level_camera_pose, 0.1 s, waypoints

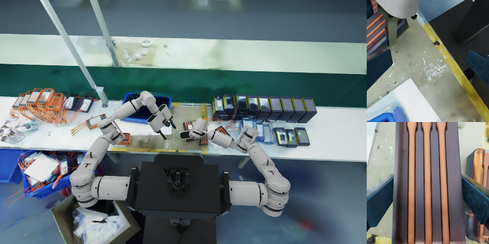R 44 1277 671, -8 86 50, 99 0 16, 67. L -91 1186 625, 40 87 -29, -58 0 -81, 94. Camera 1349, 0 86 51, 100 0 0
R511819418492586550599500516067 L477796406540587471442500419094

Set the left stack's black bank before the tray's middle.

R507818416486587548596499528027 L477796406541586470443499418094
